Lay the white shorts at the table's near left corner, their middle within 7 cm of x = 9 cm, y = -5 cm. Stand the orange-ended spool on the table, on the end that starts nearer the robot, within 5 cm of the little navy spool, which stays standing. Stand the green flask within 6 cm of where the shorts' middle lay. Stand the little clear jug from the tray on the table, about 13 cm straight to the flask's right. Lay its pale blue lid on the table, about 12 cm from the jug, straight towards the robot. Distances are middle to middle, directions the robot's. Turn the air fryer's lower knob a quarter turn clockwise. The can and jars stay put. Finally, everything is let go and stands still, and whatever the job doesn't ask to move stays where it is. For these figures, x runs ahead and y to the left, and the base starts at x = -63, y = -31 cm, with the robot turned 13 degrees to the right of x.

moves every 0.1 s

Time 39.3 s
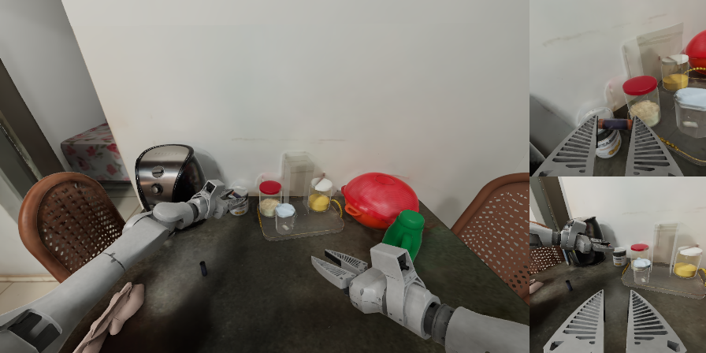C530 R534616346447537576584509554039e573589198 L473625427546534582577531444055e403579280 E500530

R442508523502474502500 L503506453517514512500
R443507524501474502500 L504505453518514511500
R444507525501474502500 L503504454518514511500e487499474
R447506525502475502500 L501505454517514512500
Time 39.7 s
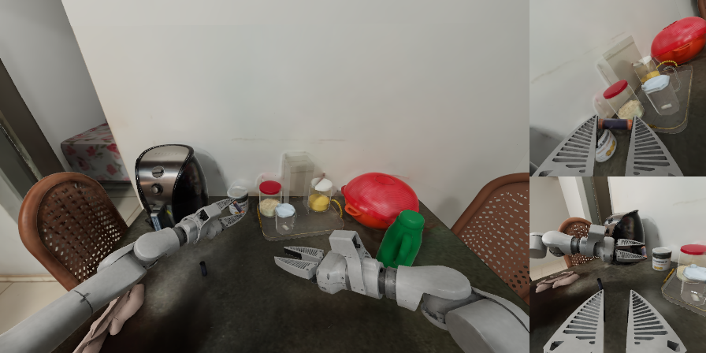C530 R509621353422535551558513580039e584599226 L476627409558522578557557441055e397578270 E500530

R449504526503476502500 L501503456517513511500
R459501524503481502500 L501502457518513511500
R467499523502485501500 L502502456518514511500
R478498517502490501500 L502502456518514511500
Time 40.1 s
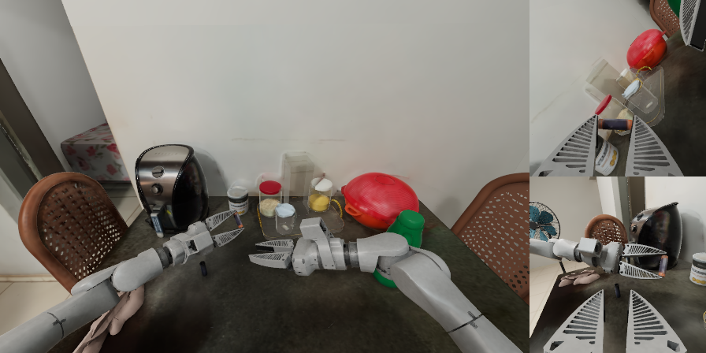C530 R492624359410532529535513593039e584602250 L476627392570513571536579451055e393576265 E500530

R487497514502493500500 L502501457518514511500
R494498507501497500500 L502501457517514511500
R498498505 L502500458517513511500
R500499502 L501498460517513510500e494494493
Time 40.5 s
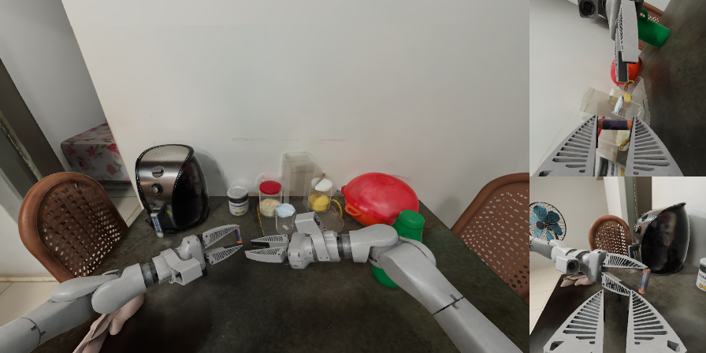C530 R490624361409531526531513594039e583602256 L478629375581509558513594468055e391573264 E500530

R500499502 L501498460517513510500
R500499502 L501498467514510508500
R500500502 L502498472511508506500
L501498482507506504500
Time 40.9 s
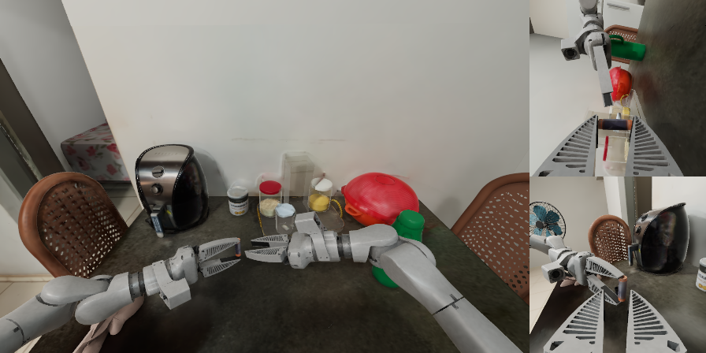C530 R490624361409531526531513594039e583602256 L478629363587509548499599485055e389570262 E500530

L500498489505504503500
L499497496503502501500
L499497500
L499498501
